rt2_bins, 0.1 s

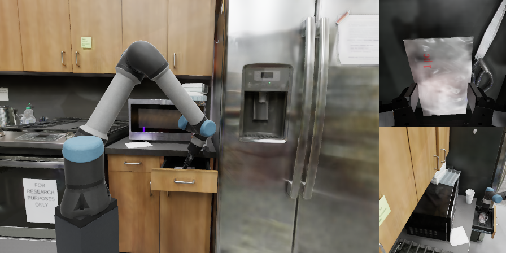R 526 -97 -72, -12 41 -90, -92 -39 -6, 56. Camera -367 -577 300, 88 45 -13, 46 -89 3

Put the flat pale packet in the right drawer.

0 128 128 127 128 128 128 29
